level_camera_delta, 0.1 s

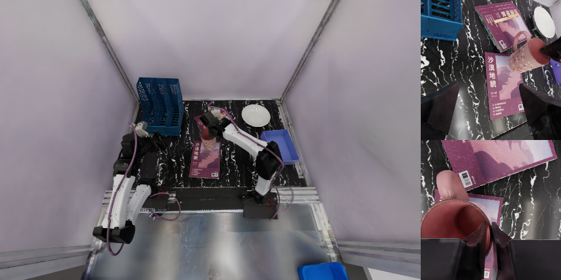R 34 803 515, 1 77 64, 100 -7 6, 7. L -243 735 420, 39 40 83, 85 -51 -15, 86. Camera 975, 1 86 50, 100 -1 0

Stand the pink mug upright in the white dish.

R523457515505500506493 L500500500
